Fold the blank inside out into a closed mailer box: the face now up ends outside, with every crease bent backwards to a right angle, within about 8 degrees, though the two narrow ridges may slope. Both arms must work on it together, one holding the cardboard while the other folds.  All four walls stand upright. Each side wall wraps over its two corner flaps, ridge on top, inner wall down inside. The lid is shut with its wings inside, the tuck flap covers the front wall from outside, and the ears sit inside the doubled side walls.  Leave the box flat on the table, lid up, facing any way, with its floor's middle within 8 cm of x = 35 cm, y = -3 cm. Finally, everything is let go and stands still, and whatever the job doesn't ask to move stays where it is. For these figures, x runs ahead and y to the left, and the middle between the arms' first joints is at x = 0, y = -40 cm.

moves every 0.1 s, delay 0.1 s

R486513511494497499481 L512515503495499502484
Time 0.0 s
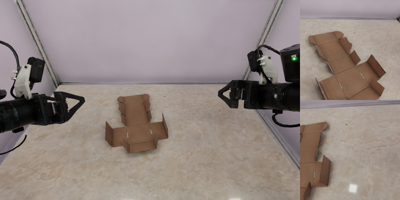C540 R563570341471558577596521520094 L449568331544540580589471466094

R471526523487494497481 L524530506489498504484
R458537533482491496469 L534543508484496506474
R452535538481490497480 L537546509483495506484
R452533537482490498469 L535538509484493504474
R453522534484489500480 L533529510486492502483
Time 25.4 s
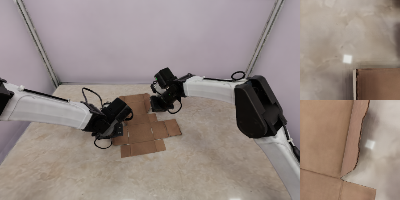C540 R505629391459584536588528538000 L460636361485580558598504519000

R454493548524494507500
R467532532515496503500
R482561514506497498500
R496564501500499496500
R498552499500499497500
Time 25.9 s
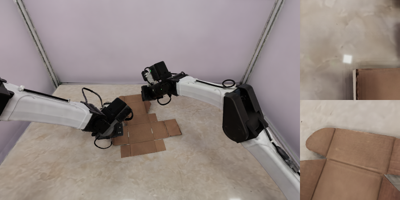C540 R493625404449569551583527548000 L460636361485580558598504519000

R498537499
R498530499
R499529498
R500530497499500497500
R500531496498500497500
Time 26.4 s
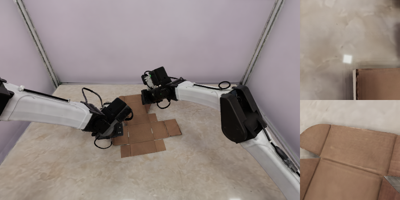C540 R492628405448567552583526549000 L460636361485580558598504519000

R501530495497500496500
R500522495497500497500
R499510497
R499498499
R500494500
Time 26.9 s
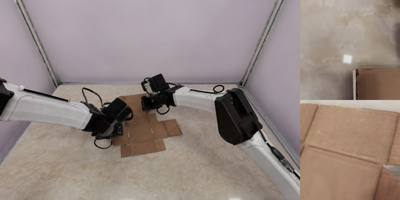C540 R493637404450570551584525548000 L460636361485580558598504519000

R500494501
R500494501
R500494501
R500494501
R500494501
R500494501
R500494501
R499493501
R505493503
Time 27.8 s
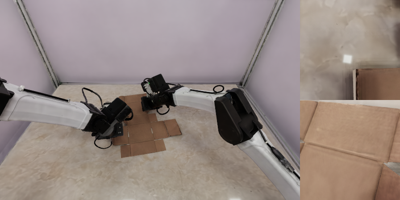C540 R493638403451571550584525548000 L460636361485580558598504519000

R510494504
R517496505
R521497505
R525493508502499502500
R528494509
R524496508
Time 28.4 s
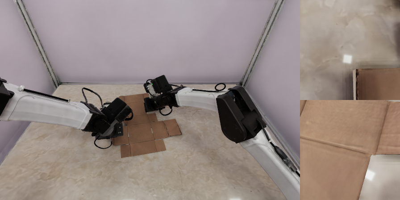C540 R497639404451571550584525548000 L460636361485580558598504519000

R519498505
R512499502
R508499500
R507492499
R507485499
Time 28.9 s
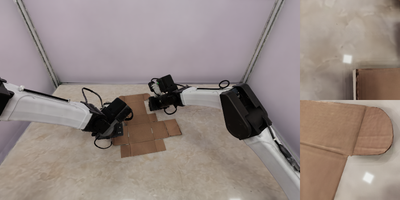C540 R501639406450570551584525549000 L460636361485580558598504519000

R505474499
R504464499
R499464517511499498500
R493466537523498497500
R489473552533497496500
